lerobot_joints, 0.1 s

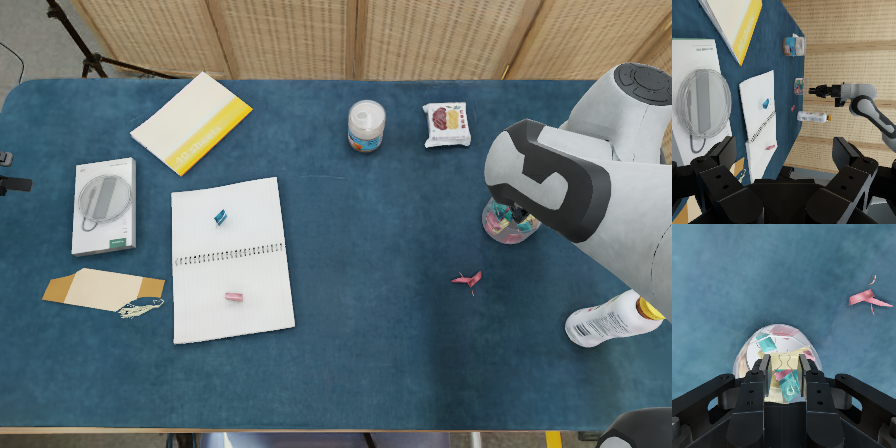R joints 11 21 -18 -121 10 140 97, 569 -314 100, -2 0 -100, -41 91 1, 23. L joints 39 65 16 -55 -64 58 2, 551 536 158, 7 -96 -26, 2 -26 97, 85. Camera 234 -14 824, 37 3 -93, 7 -100 -1
{"right_j1.pos": 11.5, "right_j2.pos": 21.3, "right_j3.pos": -18.1, "right_j4.pos": -121.3, "right_j5.pos": 10.2, "right_j6.pos": 139.8, "right_j7.pos": 97.3, "right_grip.pos": 27, "left_j1.pos": 39.0, "left_j2.pos": 65.2, "left_j3.pos": 16.1, "left_j4.pos": -54.7, "left_j5.pos": -64.2, "left_j6.pos": 58.1, "left_j7.pos": 2.4, "left_grip.pos": 100}

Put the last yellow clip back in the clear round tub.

{"right_j1.pos": 10.6, "right_j2.pos": 24.7, "right_j3.pos": -17.2, "right_j4.pos": -119.9, "right_j5.pos": 11.8, "right_j6.pos": 142.8, "right_j7.pos": 96.1, "right_grip.pos": 0, "left_j1.pos": 39.0, "left_j2.pos": 65.2, "left_j3.pos": 16.1, "left_j4.pos": -54.7, "left_j5.pos": -64.2, "left_j6.pos": 58.1, "left_j7.pos": 2.4, "left_grip.pos": 100}
